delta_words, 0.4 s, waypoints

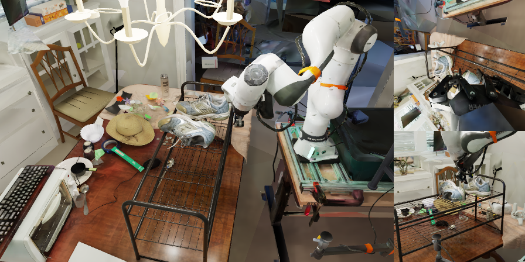R 158 685 902, -4 85 53, -3 53 -85, 50. Camera 1171, 0 64 77, 100 0 0

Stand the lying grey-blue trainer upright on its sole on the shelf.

R left 137 down 64 near 33 tipaway 29 ccw 1 tipleft 5 open 1
